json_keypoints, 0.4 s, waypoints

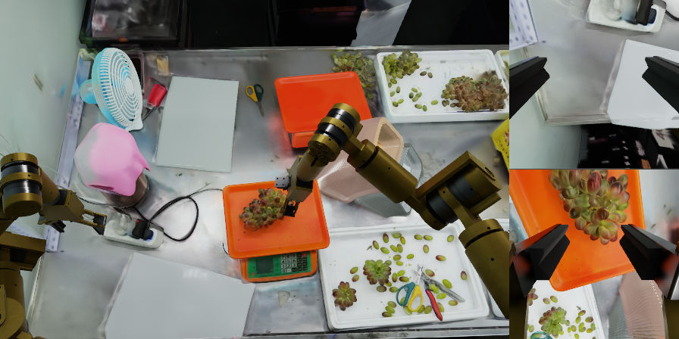R 453 -46 248, 12 11 -99, 99 -9 11, 54. L 345 490 234, -1 1 -100, -1 -100 -1, 91. Camera -6 48 1335, 45 0 -89, 4 -100 2
{"right": {"points": [438.5, -59.1, 366.9, 416.2, -42.5, 244.5, 489.3, -49.3, 252.5]}, "left": {"points": [345.5, 488.7, 353.6, 344.1, 434.6, 233.0, 344.9, 545.4, 234.2]}}

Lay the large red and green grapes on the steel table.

{"right": {"points": [430.6, -16.1, 367.4, 420.1, -9.1, 242.6, 491.0, -0.1, 258.6]}, "left": {"points": [345.6, 488.7, 353.6, 344.2, 434.6, 233.0, 345.0, 545.5, 234.2]}}
